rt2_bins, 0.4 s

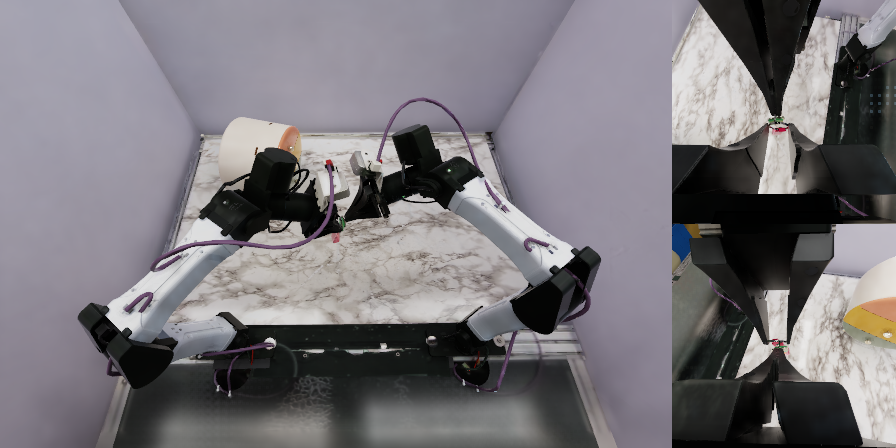R 227 10 293, -21 92 -33, 98 21 -2, 2. L 217 37 286, 19 -86 -48, -98 -22 1, 30. Camera -113 44 852, 49 -1 -87, -1 -100 0

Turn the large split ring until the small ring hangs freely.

0 129 128 127 126 129 129 255 126 128 128 145 82 106 212
